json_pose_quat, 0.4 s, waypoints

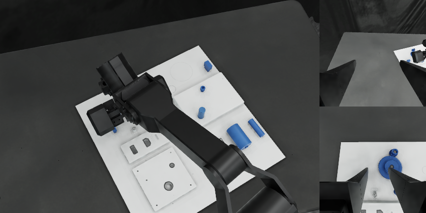R 513 -37 60, 49 14 -86, 27 -96 0, 39. L 354 252 291, 78 -1 -63, -1 -100 0, 86. Camera 156 -34 759, 43 -11 -90, -26 -97 -1
{"right": {"position": [0.513, -0.037, 0.060], "rotation": [0.038, -0.956, -0.130, -0.262], "gripper": 0.039}, "left": {"position": [0.354, 0.252, 0.291], "rotation": [0.003, 0.903, -0.002, 0.430], "gripper": 0.086}}

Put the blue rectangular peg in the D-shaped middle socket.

{"right": {"position": [0.477, 0.007, 0.053], "rotation": [0.024, -0.975, -0.134, -0.173], "gripper": 0.041}}
